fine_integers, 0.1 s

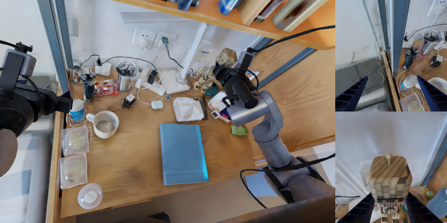R 558 -285 258, 92 -24 -32, -25 -97 0, 55. L 441 319 215, 78 -22 -58, -26 -96 0, 103. Camera 142 205 696, 39 -39 -83, -17 -92 36
55814,-28549,25793,24154,-3062,17397,5538,44062,31909,21484,26666,-3569,13648,10340

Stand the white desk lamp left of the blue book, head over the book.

55360,-28517,26014,24029,-3249,17327,1399,44062,31909,21484,26666,-3569,13648,10340
